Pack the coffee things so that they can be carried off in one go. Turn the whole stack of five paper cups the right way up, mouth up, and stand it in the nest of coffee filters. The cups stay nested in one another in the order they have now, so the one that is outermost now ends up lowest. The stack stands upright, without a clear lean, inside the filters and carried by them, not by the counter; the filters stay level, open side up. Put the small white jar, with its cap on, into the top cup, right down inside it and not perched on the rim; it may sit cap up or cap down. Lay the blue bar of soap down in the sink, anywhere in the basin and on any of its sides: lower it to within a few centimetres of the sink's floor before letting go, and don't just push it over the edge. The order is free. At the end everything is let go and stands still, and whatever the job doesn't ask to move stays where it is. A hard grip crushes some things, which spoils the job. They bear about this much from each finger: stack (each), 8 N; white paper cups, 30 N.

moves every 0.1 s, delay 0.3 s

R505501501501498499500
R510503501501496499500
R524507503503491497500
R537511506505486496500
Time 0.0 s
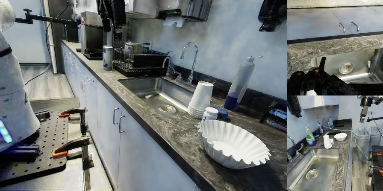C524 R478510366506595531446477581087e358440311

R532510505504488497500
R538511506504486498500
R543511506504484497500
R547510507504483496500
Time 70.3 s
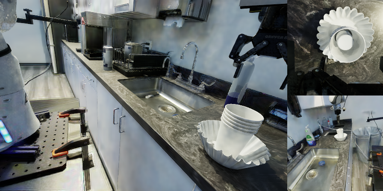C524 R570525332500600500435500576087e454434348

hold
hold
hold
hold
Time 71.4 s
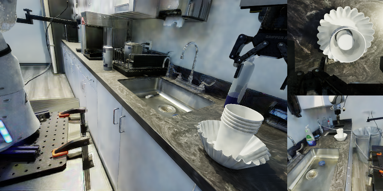C524 R570525332500600500435500576087e454434348

done
